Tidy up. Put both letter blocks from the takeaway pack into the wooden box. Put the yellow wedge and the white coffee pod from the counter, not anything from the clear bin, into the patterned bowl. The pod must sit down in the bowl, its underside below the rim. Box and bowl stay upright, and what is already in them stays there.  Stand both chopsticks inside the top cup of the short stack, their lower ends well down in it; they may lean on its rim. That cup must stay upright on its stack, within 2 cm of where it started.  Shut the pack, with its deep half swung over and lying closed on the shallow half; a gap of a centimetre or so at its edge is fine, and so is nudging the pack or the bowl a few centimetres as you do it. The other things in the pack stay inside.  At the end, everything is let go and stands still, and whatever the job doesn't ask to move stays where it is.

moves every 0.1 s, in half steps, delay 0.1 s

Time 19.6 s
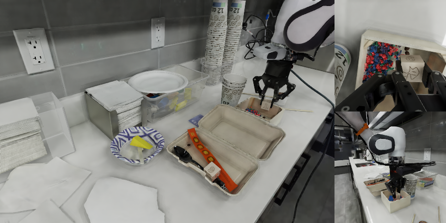C531 R596591410502600498580498440030e645456329

R493540510503504503490
R493524510505504504490
R492514512505504504490
R492512512505504504490
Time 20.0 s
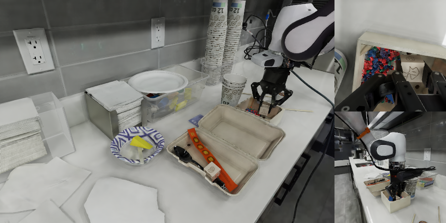C531 R596595410502600498580497440030e645457333

R493512510505502504490
R496512507
R497512503
R500508500
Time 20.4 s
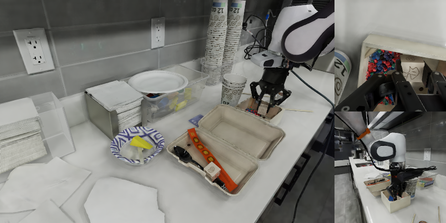C531 R595596411500600500579500439030e645457333

hold
hold
hold
hold
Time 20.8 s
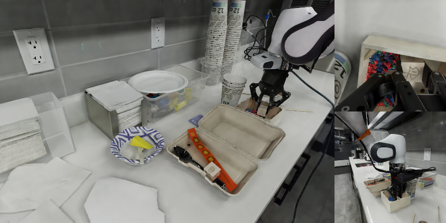C531 R595597411500600500579500439030e645457334

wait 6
R501498498500500500540
R501498498500500500540
R501498498500500500540
R501498498500500500531
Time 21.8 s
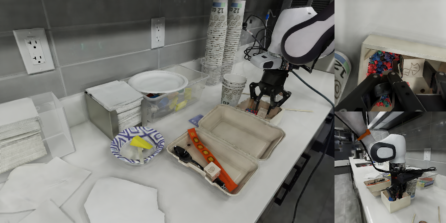C531 R595597411500600500579500439049e645457334

R501498498500500500521
R501498498500500500511
hold
hold
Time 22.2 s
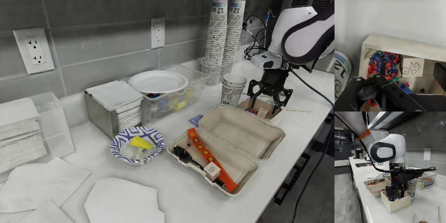C531 R595596411500600500579500439070e645457333

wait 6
R497462495
R497426489
R503394476498506499500
R510374463498510499500
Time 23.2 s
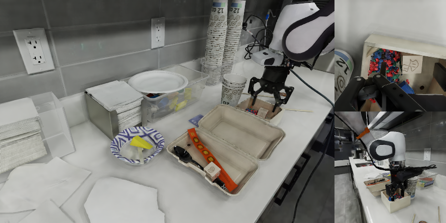C531 R595590411500600501578501437070e645456329

R547402503498522499500
R583438544498534499500
R612480582496542499500
R624510604494548500500
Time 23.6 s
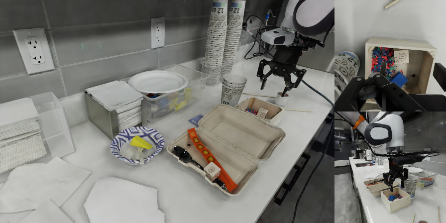C531 R604577414500600504568503427070e648453320

R623526616492550500500
R614534626492550500500
R607546630492550500500
R602554633492548500500
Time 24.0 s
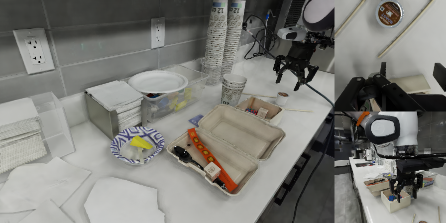C531 R623579430500600503547503412070e651455328

R569546601492534500500
R535536566494520500500
R508524538494508498500
R498512522
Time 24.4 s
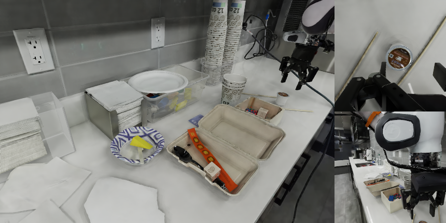C531 R632584440499600501534502406070e653458338

R498506516
R498506514
R499508510
R500508506
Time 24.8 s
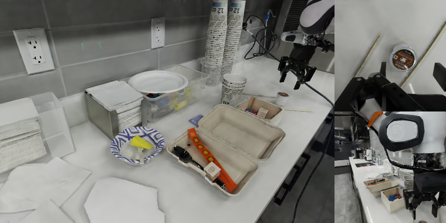C531 R632584442500600501534501406070e653459340

R501506504
R502504501
R502500499
R502498499
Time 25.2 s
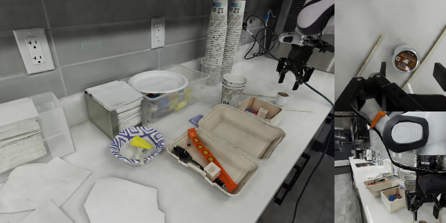C531 R632585442500600500534499406070e653460342

R502496499
R502496499
R503496497
R501498496
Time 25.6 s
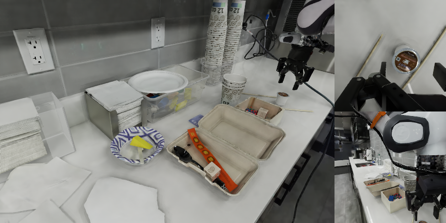C531 R632585442500600500533500406070e653460342

R501498496
R501498496
R501498496
R497514495
R493532496
R493546496
R492558498
R493556502
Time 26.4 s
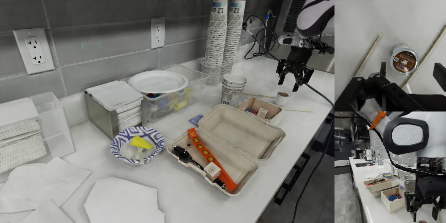C531 R632588441501600498534498406070e653460343

R494552507
R493542509
R493536509506502502500
R495528509506502502500
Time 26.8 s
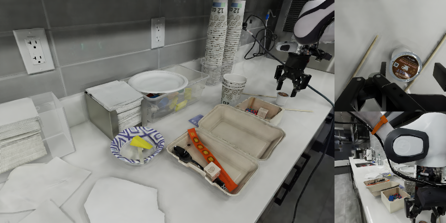C531 R631593441501600497534497406070e653462346

R496520507506502502500
R496516507506500502500
R496514507506500502500
R496514507506500502500
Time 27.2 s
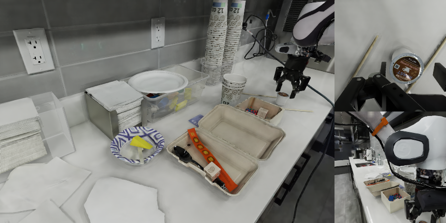C531 R631594441501600497534497406070e653462347

R496514507506500502500
R496512505
R499510504
R499504502
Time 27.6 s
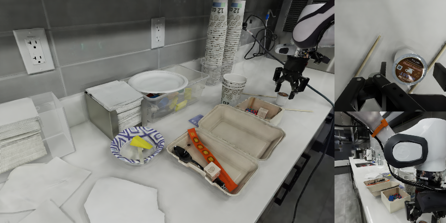C531 R631596442500600499534499406070e653463347

hold
hold
hold
hold
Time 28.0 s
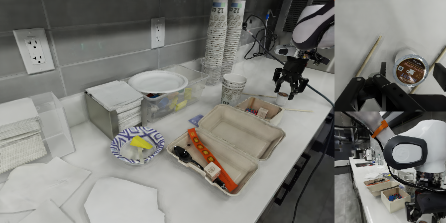C531 R631596442500600500534500406070e653463348

R500498500500500500460
R500498500500500500460
R500498500500500500460
R500498500500500500460
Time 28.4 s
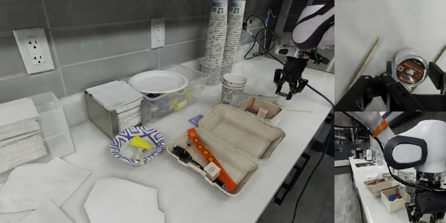C531 R631596442500600500534500406046e653463348

R500498500500500500460
R500498500500500500460
R500498500500500500460
R500498500500500500460
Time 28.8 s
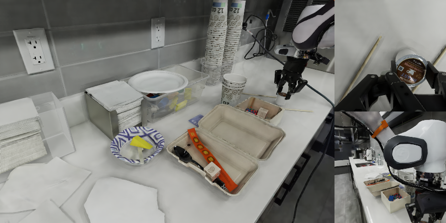C531 R631596442500600500534500406044e653463347

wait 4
R497458495
R492418492
R465386463
R438370433498498499490
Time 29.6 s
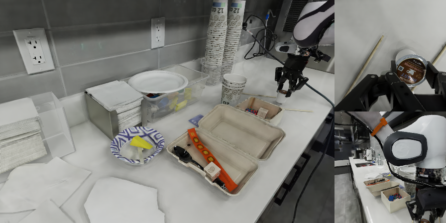C531 R630590442501600501534501406044e652461343

R404386400496496501490
R384412376496496501490
R377442363496496501490
R375462363496496501490
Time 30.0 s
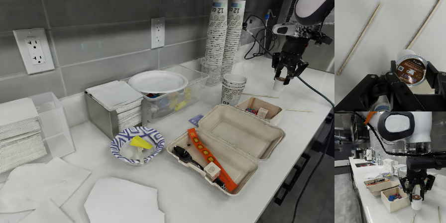C531 R613574430500600502537502407044e649455329

R376476367
R376482373494498498490
R374488381494498498490
R370490386494498498490
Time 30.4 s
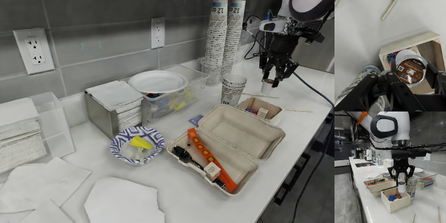C531 R592571413500600502540502408044e647453319

R367494392
R364496395494498500490
R360498400494498500490
R355498409494498500490
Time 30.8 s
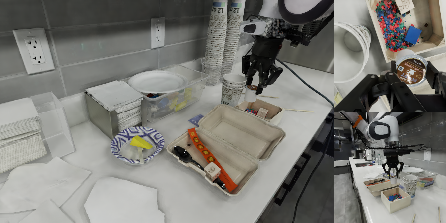C531 R570570397500600503542503409044e644453317

R347502417494498498490
R343508424492496498490
R339514429493496496490
R337518435493496496490
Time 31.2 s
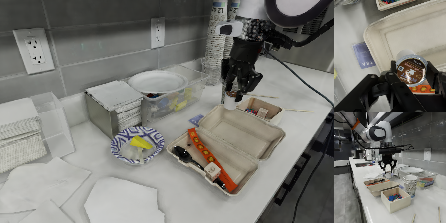C531 R548569383498600503544504410044e639455320

R334520440493498496490
R331522442491498495490
R328524445491498495490
R325524448491498495490
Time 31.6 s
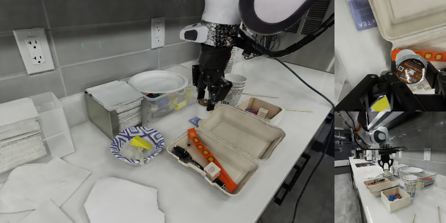C531 R524571372498600503546504411044e628460329

R324528452493498496490
R323530456493498496490
R329534464493498494490
R337538473493498494490
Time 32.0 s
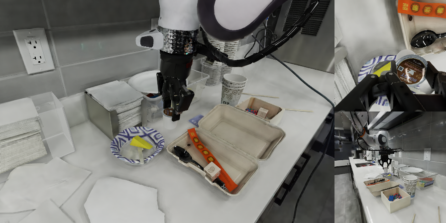C531 R500574361498600502549503413044e614471336

R353544483495500495490
R367548492495500495490
R406554502495502495490
R439558510497504495490
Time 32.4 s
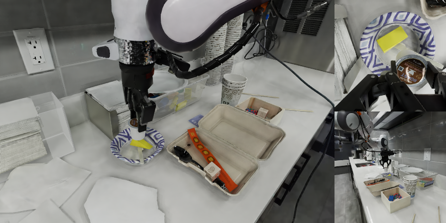C531 R481579356498600501551502414044e600484339

R470560518497504495490
R488558520500504494490
R495556519499504496490
R496556515
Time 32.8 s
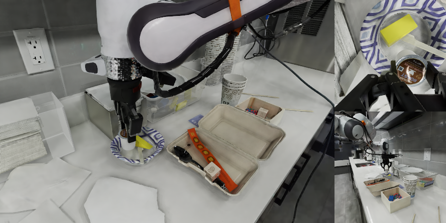C531 R478587356499600500550500414044e594492339

R492542512
R490528514
R490514514
R490508514
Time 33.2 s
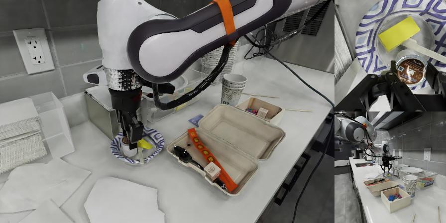C531 R478592356500600500550499413044e593494340

R490506514
R492508512
R493508510
R496508507
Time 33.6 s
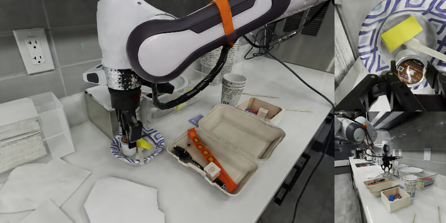C531 R477592358500600500549500413044e593495340

R497506503
hold
hold
hold
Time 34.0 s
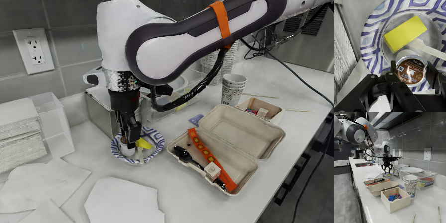C531 R477593358500600500549500413044e592496340

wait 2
R504498501
R504498501
R504498501
R504498501
R504498501
R504498501501500498514
R504498499501500498514
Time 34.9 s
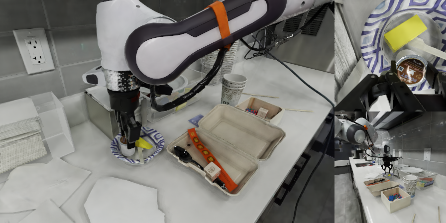C531 R477593358500600500549500413044e592496340

R502498499501500498514
R502498499501500498507
hold
hold
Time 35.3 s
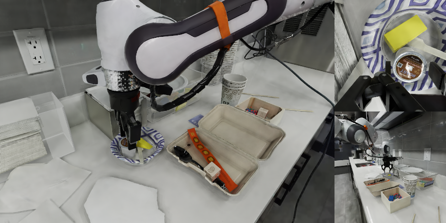C531 R477593358500600500549500413058e592496340

hold
hold
hold
hold
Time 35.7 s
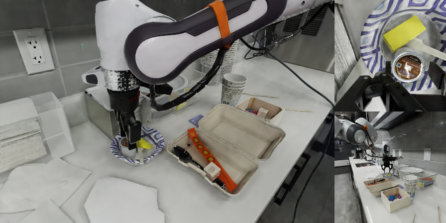C531 R477592358500600500549500413058e592496340

hold
R504462499
R507426498500498500500
R535420487500496500500
R560428473498492501500
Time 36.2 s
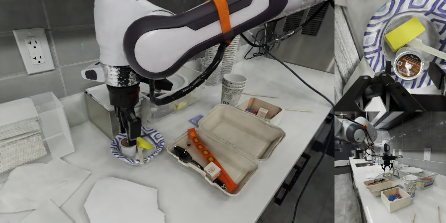C531 R477586359500600502549501413058e594493340

R591456457496490501500
R618482450494490498500
R631498448494488500500
R640506446495488503500
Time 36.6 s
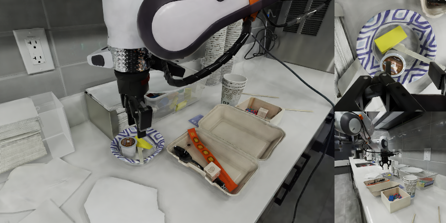C531 R487580354502600502551500414058e601483338

R649510443496486505500
R656512440496486505500
R665514439498486506500
R669514438499486504500
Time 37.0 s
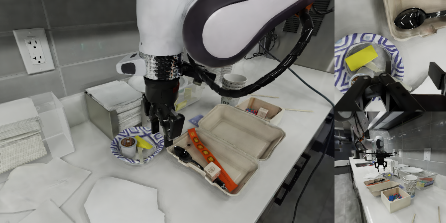C531 R505582347503600500556498417058e613470334

R676522438501486504500
R675530439500486506500
R632522458502488507500
R589512479504492507500
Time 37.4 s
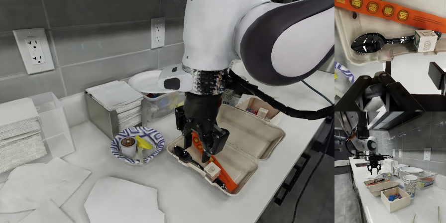C531 R526586338504600498561497421058e625461326

R547502495504496507500
R521500498500496508500
R509502496498498508500
R505504495498498508500
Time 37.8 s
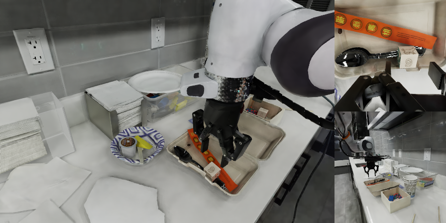C531 R532586337503600501562499421058e629458321

R505502495498498506500
R504500495
R501498496
hold
